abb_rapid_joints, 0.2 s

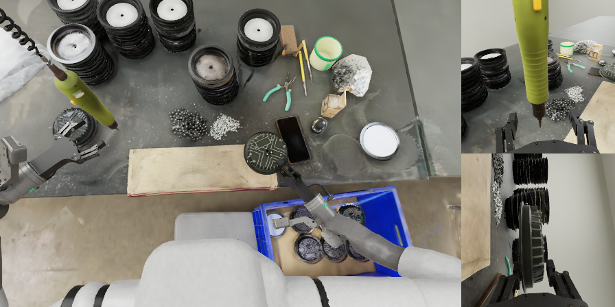R joints 9 96 -72 -128 -32 12 -52, 320 -196 92, 79 62 0, -1 0 100, 34. L joints 54 56 -63 -120 -69 19 -49, 370 304 233, 69 -71 -14, -72 -69 0, 72. Camera 148 -7 856, 26 -5 -96, -2 -100 5
T_ROB_R: MoveAbsJ [8.7,96.1,-71.8,-128.2,-31.5,12.4,-52.4], vmax, fine, tool0;
T_ROB_R: g_MoveTo 34.1;
T_ROB_L: MoveAbsJ [54.2,55.8,-63.1,-119.9,-68.8,18.7,-48.7], vmax, fine, tool0;
T_ROB_L: g_MoveTo 72.0;

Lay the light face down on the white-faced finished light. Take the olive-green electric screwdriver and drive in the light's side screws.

T_ROB_R: MoveAbsJ [2.6,102.1,-70.7,-124.1,-24.3,9.9,-62.9], vmax, fine, tool0;
T_ROB_R: g_MoveTo 17.0;
T_ROB_L: MoveAbsJ [53.7,54.1,-64.4,-119.5,-68.2,19.7,-50.7], vmax, fine, tool0;
T_ROB_L: g_MoveTo 72.4;
